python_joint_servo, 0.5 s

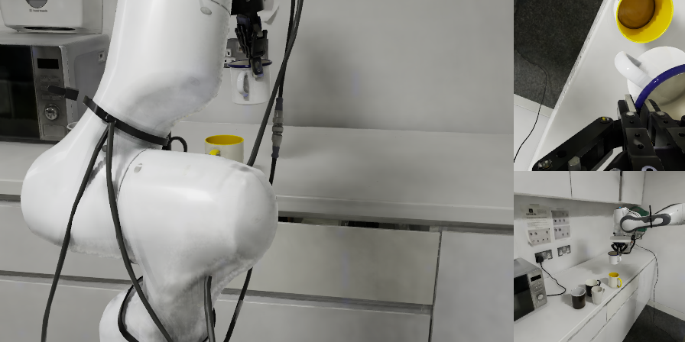R joints -11 23 19 -76 -16 100 72, 689 -3 242, 5 -15 -99, 89 45 -2, 9. Camera -537 -186 435, 94 14 -31, 15 -99 0
arm.servo_j([-0.200, 0.402, 0.325, -1.332, -0.284, 1.751, 1.253])
arm.gripper.move(0.009)

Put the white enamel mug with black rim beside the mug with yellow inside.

arm.servo_j([-0.276, 0.579, 0.295, -1.378, -0.268, 1.973, 1.188])
arm.gripper.move(0.000)
